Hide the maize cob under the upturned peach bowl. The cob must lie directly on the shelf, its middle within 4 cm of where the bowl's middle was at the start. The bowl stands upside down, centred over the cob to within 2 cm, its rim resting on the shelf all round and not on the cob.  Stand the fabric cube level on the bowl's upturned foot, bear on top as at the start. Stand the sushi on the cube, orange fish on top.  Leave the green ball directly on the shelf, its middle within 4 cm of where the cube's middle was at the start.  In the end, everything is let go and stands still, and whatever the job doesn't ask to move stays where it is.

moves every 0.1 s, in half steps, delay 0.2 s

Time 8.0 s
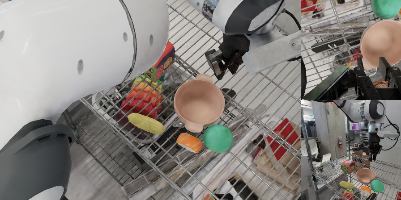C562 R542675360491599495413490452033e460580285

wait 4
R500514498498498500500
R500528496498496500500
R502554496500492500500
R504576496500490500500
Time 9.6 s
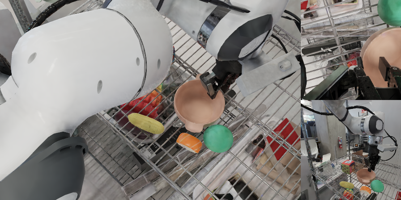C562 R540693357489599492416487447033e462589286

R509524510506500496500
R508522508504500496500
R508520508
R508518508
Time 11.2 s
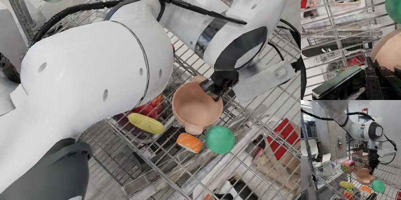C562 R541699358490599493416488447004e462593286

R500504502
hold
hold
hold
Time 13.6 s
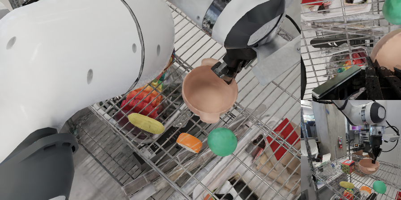C562 R544678356494600496425493434004e461576282

R467474404494448502497
R467472404494448502497
R467468406494446502497
R467466406496446500497
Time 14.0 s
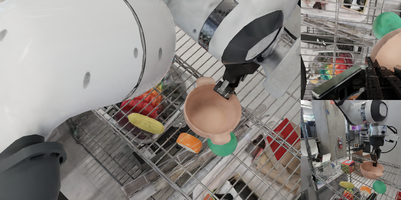C562 R542679346495600493445491417004e460567277

R467466406496446500497
R467468406496446500497
R467468404496446500497
R467468404496448500497
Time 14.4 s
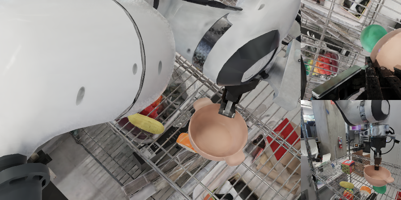C562 R541678336497600492470491405004e460560271

R467480404496448500497
R469492406496448500497
R469520416496454500497
R472542427496462500497
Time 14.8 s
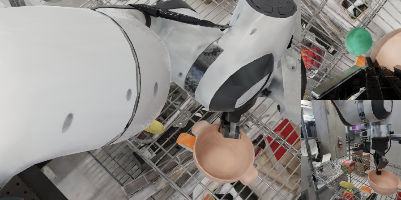C562 R539679325500600491497491400004e459554266

R475554439496470500497
R482536457496482500497
R488534469496490500497
R495530478496494498497
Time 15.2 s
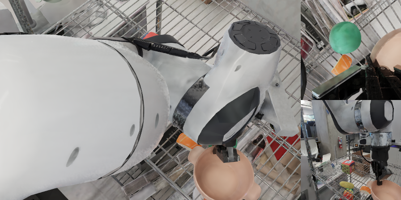C562 R536688318501600491514491401004e460553263

R499530480
R501530480
R503526478
R505518478
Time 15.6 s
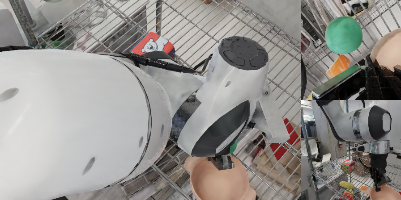C562 R535694317501600492518491402004e461555263

R507512478
R509508479
R509504481
R511502481
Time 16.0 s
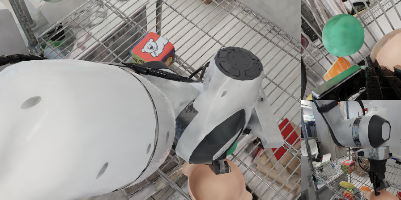C562 R534698317501600492518492402004e462557264

R511500483494502498497
R511498483494502498497
R511498483494502498497
R511500483494502498497
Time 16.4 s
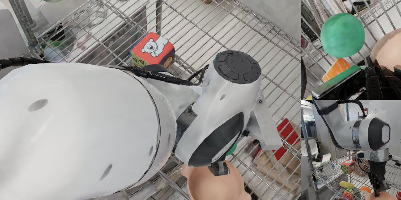C562 R534699317501600492519492402004e463558264

R511500483494504498497
R511500483494504498529
R511500483494504498529
R511500483494504498527
R511498487496504498517
R508494494496502498509
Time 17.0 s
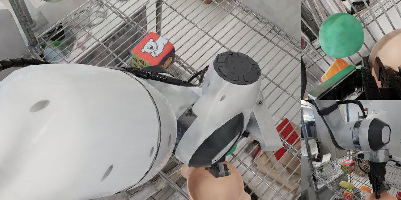C562 R534700315501600491518491402024e463558264

R504492498
R500494500
R496496498
R496496496
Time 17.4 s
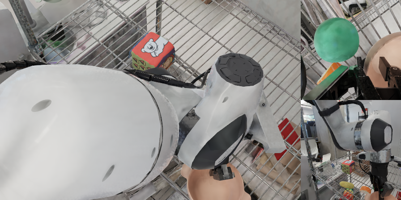C562 R536700315503599490518490402033e463559264

R496498494
R498498496
R498498496
hold
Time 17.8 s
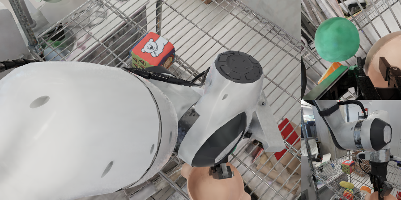C562 R535700315502599489517489402033e463559264

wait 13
R498482502
R496466504
R483438515502506500500
R467418528504512502500
R440430541506522502528
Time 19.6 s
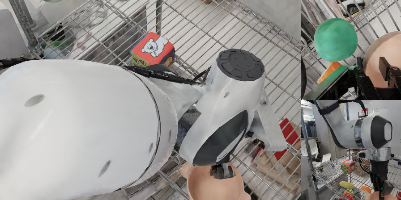C562 R536696315503599489517488402033e461556264

R419452550508530502528
R411476551508534504525
R405492553510536503516
R405498557510538501507
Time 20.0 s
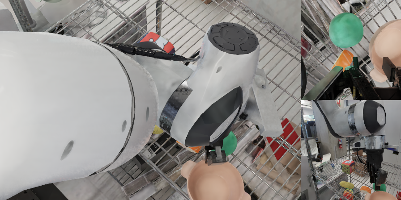C562 R529687321502599490506490401053e457551264

R415498555512536499500
R415496559512538499500
R419492558514538499500
R423492556514536499500
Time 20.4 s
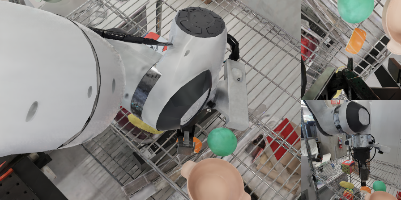C562 R516687328500600492490492401061e452547266

R446492541512526499500
R454494535510524499500
R460494532510522499500
R462496534510522499500
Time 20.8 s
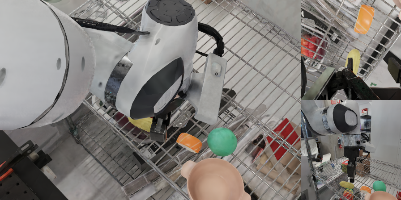C562 R507686334500600494476494403061e449545268

R464496534510520499500
R470496532510516499500
R475496527510514499500
R477496525510514499500
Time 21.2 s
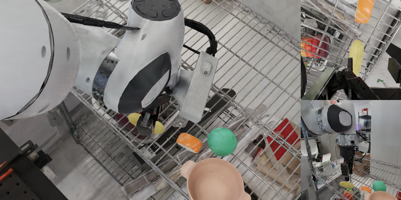C562 R502686337499600495468495405061e447544269

R479496523508512500500
R479496525508512500500
R479496525508512500500
R485496523508510500500
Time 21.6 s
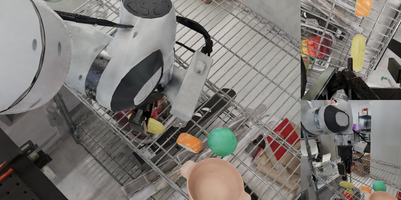C562 R499686338499600496465496407061e446543270

R491496519508508500500
R495496514508506500500
R497496514508504500500
R497498512508504500500
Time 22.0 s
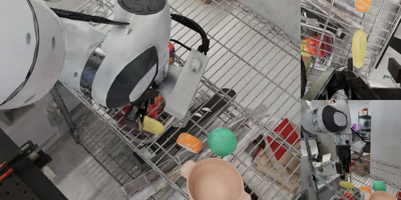C562 R498686339499600496462496407061e445543270

R497498510506502500500
R498498506
hold
hold
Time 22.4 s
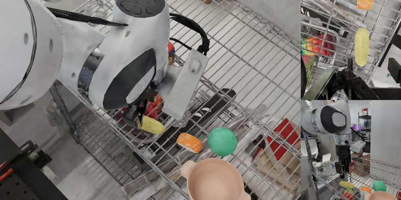C562 R497685341499600500460499408061e444543270

hold
hold
hold
hold
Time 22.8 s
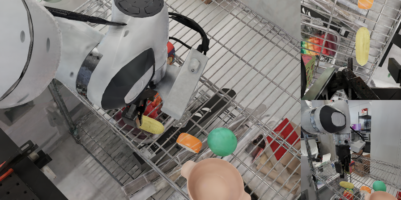C562 R498685341500600500460500408061e444542270

hold
hold
hold
R504518502
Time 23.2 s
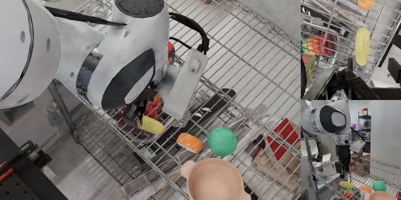C562 R498685341500600500461500408061e444543270

R506536504
R508562506500502500500
R510580507
R511576509
R513572511
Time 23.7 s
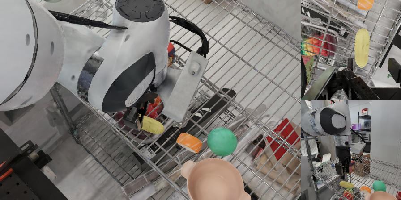C562 R498689340500600500461500408061e445544272

R515564515
R517556517
R517552517
R517540515
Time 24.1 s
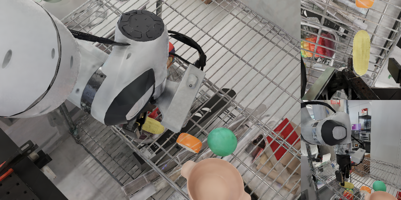C562 R497697339498600500460500408061e448548274

R517536515
R517534513
R515536513
R515538513
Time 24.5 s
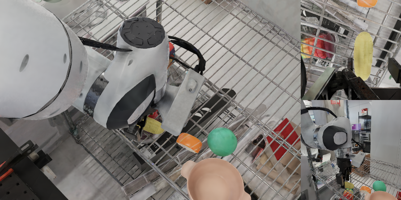C562 R497701340498600501460500408061e450551276

R515538513
R515534513
R515528511
R515522511
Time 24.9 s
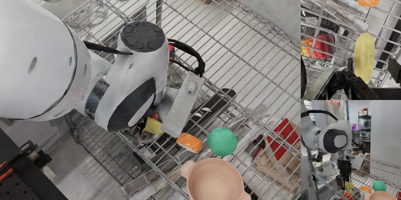C562 R497704340498600501460500408061e450553277

R515518511
R515518511
R515518511
R513516509
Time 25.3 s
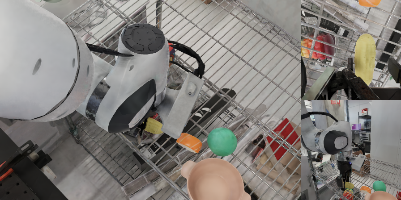C562 R498704340499600500461500408061e451554277

R508514508
R504508504
hold
hold
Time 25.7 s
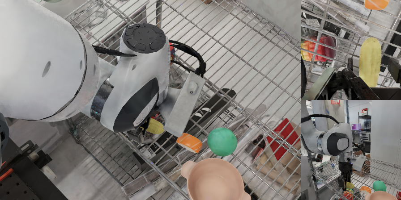C562 R499707341500600500461500408061e452556278

R498494498
R498494498
R496494498
R496496498
R496496498
R496496498
R496496498
R496496498
R498496498
R498496496
R498496496
R498496496
R496496496
R496498496
R496498494
R496500496
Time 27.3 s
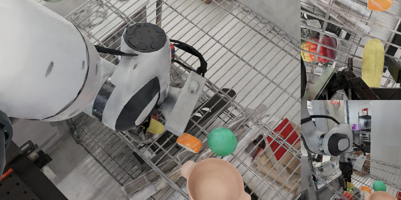C562 R500707342500600500460500408061e452556278

R498500496
hold
R500500500500500500460
R500500500500500500460
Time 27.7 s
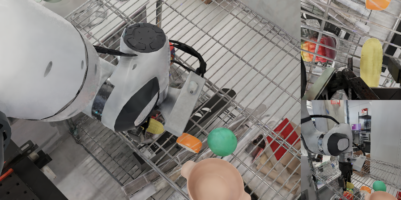C562 R499707341500600500460500408061e452556278

R500500500500500500460
R500500500500500500460
R500500500500500500462
R500500500500500500471
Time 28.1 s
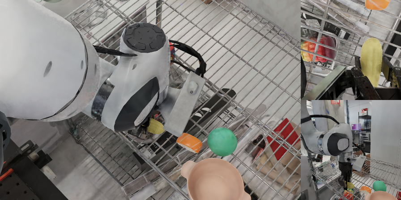C562 R499707341500600500460500408030e452556278

R500500500500500500477
R500500500500500500478
R500500500500500500478
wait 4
R500482500
R500464500
R508442506500510500490
R518428507500522500490
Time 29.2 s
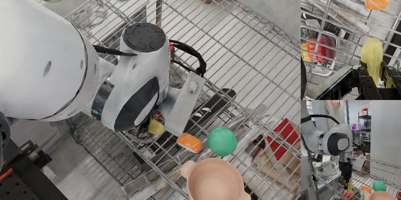C562 R499705342500600499460499408023e451555277

R531444512502536500490
R539466518502546502490
R545490524502552502490
R552506529502556502490
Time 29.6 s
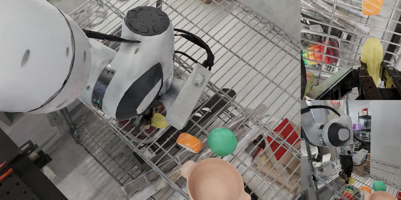C562 R502696342501600499449500414023e450551276

R556514535502556502490
R558520541502556502490
R561524545502556502490
R561524547502558502490
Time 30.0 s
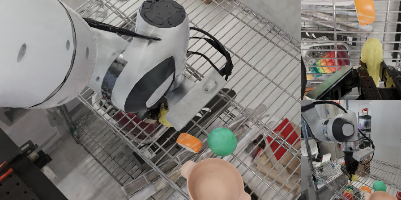C562 R508694344501600499427500431023e450552277

R563524547502558502490
R563524549502558500490
R563524547502556500490
R563526547502556500490
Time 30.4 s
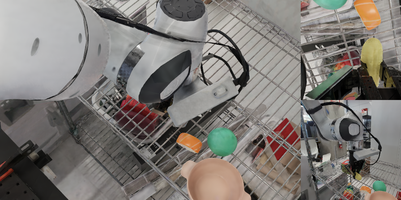C562 R515694347500600499411500455023e451556280

R563526547502556502490
R563526547502556502490
R556540543502546500490
R546550540502536500490
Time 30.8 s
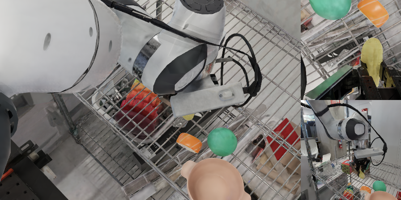C562 R523694350500600499402500482023e452561283

R534558534502526500490
R526554531502518500490
R521550527502512500490
R517542523502506500490
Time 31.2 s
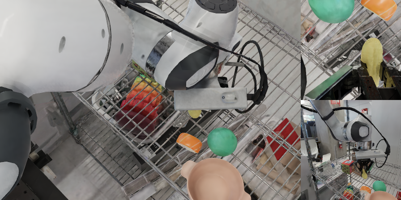C562 R527698353500600499400500497023e454567285

R515540521
R513538519
R511538519
R511538517
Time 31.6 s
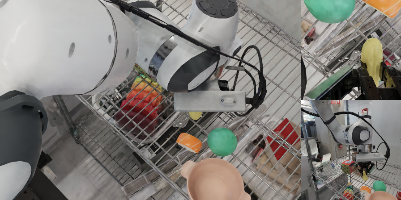C562 R528702353500600499400500499023e455570286

R511532517
R513528519
R513524519
R513520519
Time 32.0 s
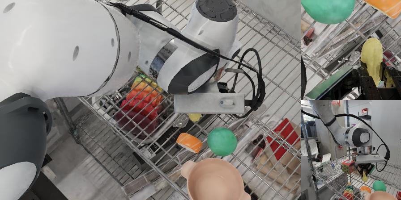C562 R528704353499600499400499499023e455572287

R511520517
R511520517
R509520516
R509516512
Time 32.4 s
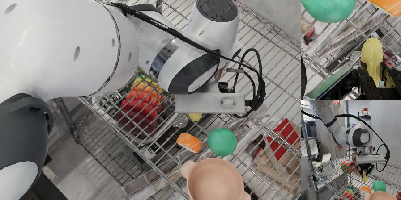C562 R528704354499600499400499500023e455573287

R506510508
R506502504
hold
hold
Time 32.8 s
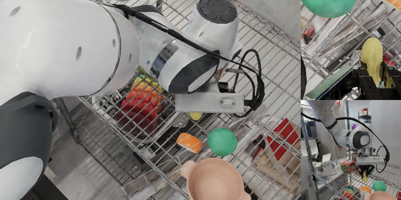C562 R529706356500600500400500501023e455576288

hold
hold
hold
hold
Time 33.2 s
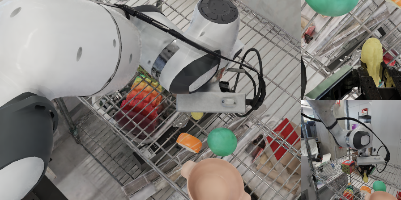C562 R529706356500600500400500500023e456576288

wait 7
R496498498
R496500498
R496498498500500500538
R496498498500500500538
R496498498500500500537
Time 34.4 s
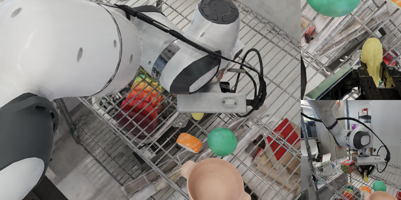C562 R530706356500600500400500500023e456576288

R496498500500500502528
R496496500500500502520
R498494502500500500511
R498494500
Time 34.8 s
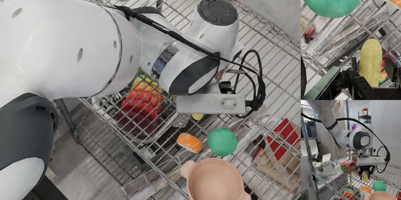C562 R529707356500600500400500500058e456576288

R498496498
hold
hold
hold
